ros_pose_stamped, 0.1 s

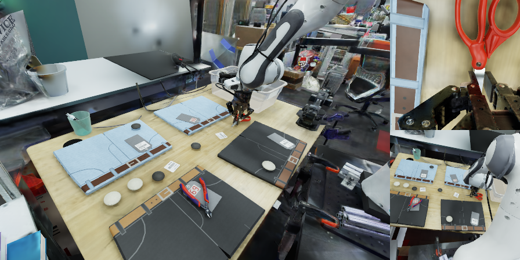R 537 -169 21, 1 0 -100, -100 7 -1, 15. Camera 308 608 481, 42 -71 -56, -83 -55 7
pose: {position: {x: 0.5369, y: -0.1689, z: 0.0208}, orientation: {x: -0.683, y: 0.731, z: -0.001, w: 0.004}}
gripper: {position: 0.0154}

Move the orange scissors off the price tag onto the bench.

pose: {position: {x: 0.5363, y: -0.1692, z: 0.0205}, orientation: {x: -0.682, y: 0.731, z: 0.001, w: 0.002}}
gripper: {position: 0.0055}
